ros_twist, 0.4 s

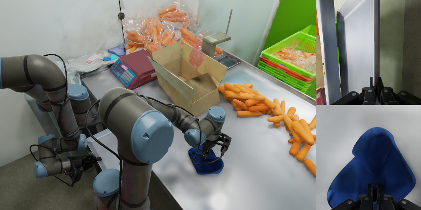R 480 -291 49, 0 -1 -100, -82 -58 1, 9. L -5 4 -62, 85 12 -52, -51 -8 -86, 7. Camera -12 -742 991, 33 65 -69, 89 -45 0

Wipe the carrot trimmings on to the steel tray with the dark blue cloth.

right_twist: {linear: {x: -0.053, y: 0.154, z: 0.003}, angular: {x: 0.00, y: 0.01, z: -0.56}}
right_gripper: {position: 0.000}
left_twist: {linear: {x: 0.000, y: 0.000, z: 0.000}, angular: {x: 0.00, y: 0.00, z: 0.00}}
left_gripper: {position: 0.000}
